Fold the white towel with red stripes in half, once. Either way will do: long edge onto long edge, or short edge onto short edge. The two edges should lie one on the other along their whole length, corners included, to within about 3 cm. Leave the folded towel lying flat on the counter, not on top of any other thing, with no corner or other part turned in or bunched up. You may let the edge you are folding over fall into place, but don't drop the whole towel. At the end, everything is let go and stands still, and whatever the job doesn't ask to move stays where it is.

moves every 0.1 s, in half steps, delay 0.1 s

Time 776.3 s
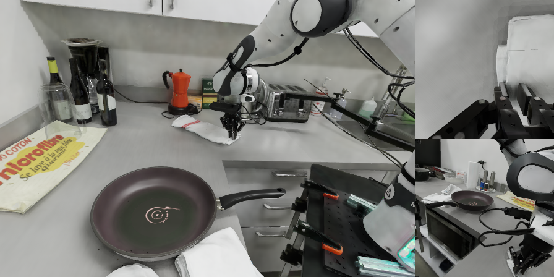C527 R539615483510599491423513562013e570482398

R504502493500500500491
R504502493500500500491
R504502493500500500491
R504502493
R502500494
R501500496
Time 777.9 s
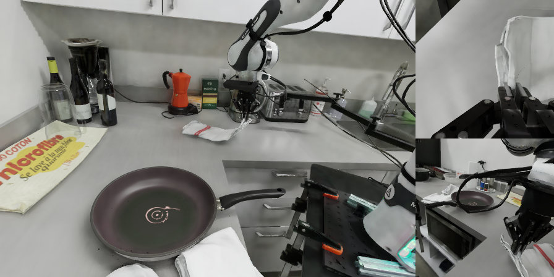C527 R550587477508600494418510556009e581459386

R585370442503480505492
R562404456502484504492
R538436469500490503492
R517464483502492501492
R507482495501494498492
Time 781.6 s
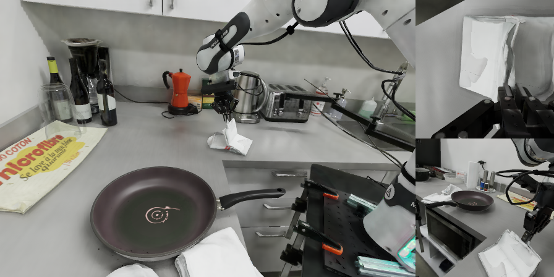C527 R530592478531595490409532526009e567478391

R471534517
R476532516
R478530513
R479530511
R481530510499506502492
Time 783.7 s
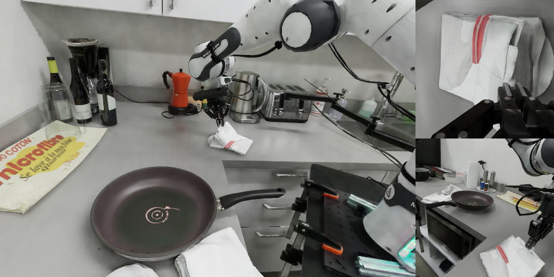C527 R524599481532594489410533528009e565489395

R494456500503500508540
R501414498507500519540
R518378495509500526540
R540354482509498532540
R568350464509496535540
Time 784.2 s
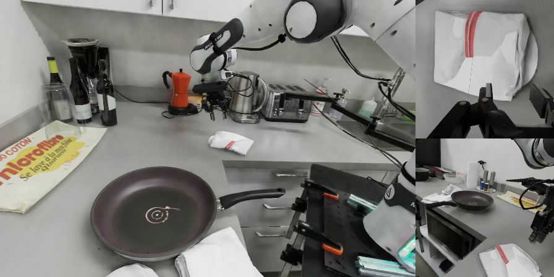C527 R521591484524597493408525530054e567483394

R589360450508496536530
R578406444503496527520
R559448445501494517510
R535480454499494510500
R519500466500494506500
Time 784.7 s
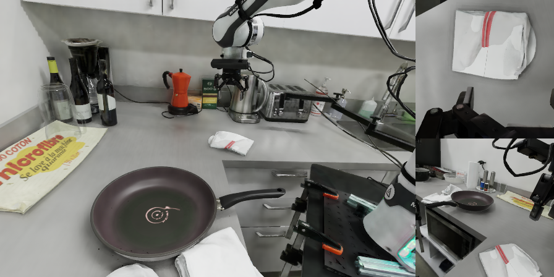C527 R531570482509600497406509532089e578460386

R511506475502494504500
R507502480502494504500
R509498481500494503500
R512496484
R512498489
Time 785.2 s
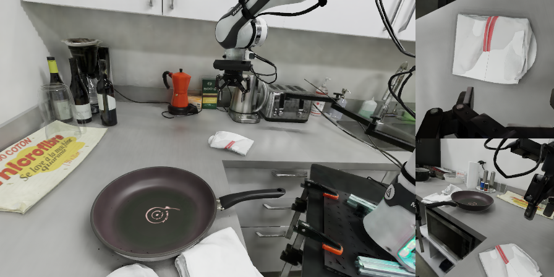C527 R531571479507600498405507530089e580457384

R510500495
R506502500
R502504504
R500504506
R499502507
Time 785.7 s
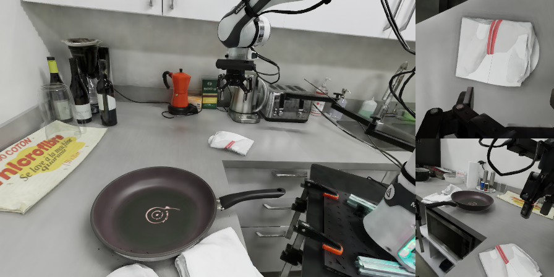C527 R533570477506600497405507529089e581456383

R498502506
R498504506
R496504505
R498504506
R498504506
R498504506
R498504506
R498502506
R498500506
R497498503
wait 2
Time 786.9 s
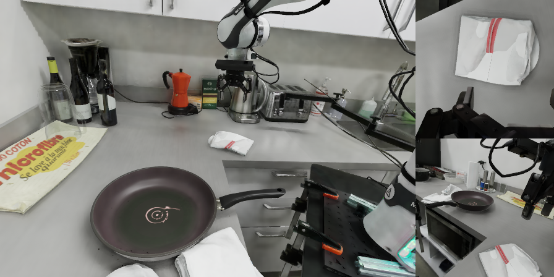C527 R533571478507600497405507529089e580456383

hold
hold
hold
hold
hold
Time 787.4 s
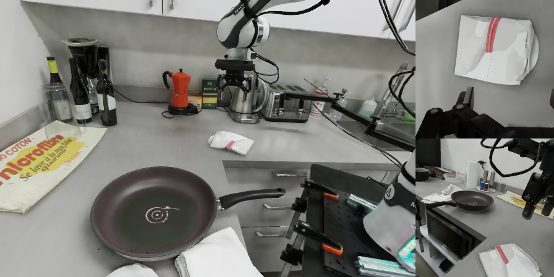C527 R533571478507600498405507529089e580456383

hold
hold
hold
hold
hold
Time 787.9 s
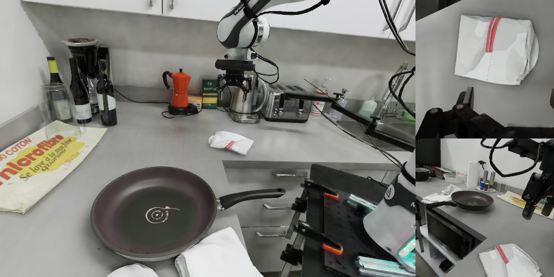C527 R533571478507600498405507529089e580456383

hold
hold
hold
hold
hold
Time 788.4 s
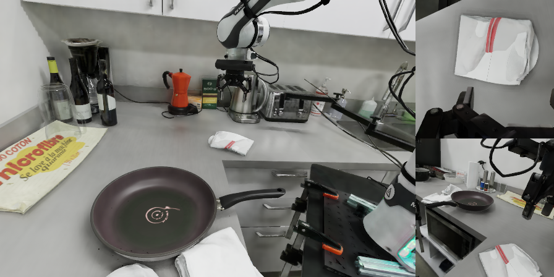C527 R533571478507600498405507529089e580456383

done
